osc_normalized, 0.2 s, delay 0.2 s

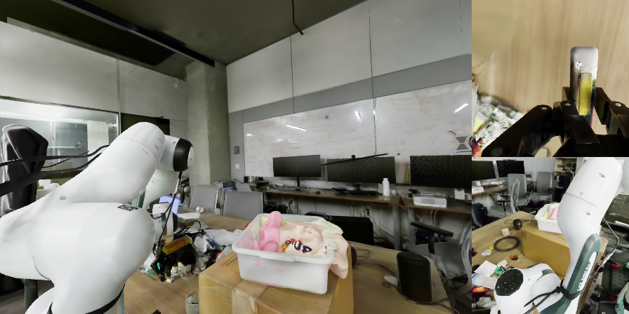R 436 426 70, -1 -2 -100, -100 -8 2, 25. Camera -99 -391 602, 81 58 1, 58 -81 -5

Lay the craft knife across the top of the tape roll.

[0.009, -0.164, 0.020, 0.000, 0.000, 0.000, 1.00]
